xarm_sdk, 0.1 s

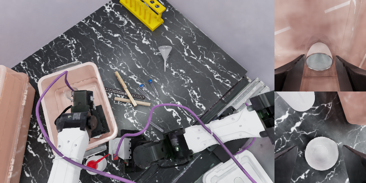R 177 32 52, 48 59 -64, 77 -64 -1, 82. L 307 72 40, 16 -5 -99, -36 -93 -1, 57. Camera 152 6 776, 23 -20 -95, -66 -76 1
right.set_servo_cartesian([176.8, 31.8, 52.0, -179.1, -49.9, 49.7])
right.set_gripper_position(759)
left.set_servo_cartesian([307.4, 72.3, 39.7, -179.7, -9.4, -20.9])
left.set_gripper_position(528)

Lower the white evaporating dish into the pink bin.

right.set_servo_cartesian([173.4, 23.5, 32.8, -179.9, -48.9, 50.2])
right.set_gripper_position(750)
left.set_servo_cartesian([307.4, 72.2, 39.7, -179.7, -9.5, -20.9])
left.set_gripper_position(533)
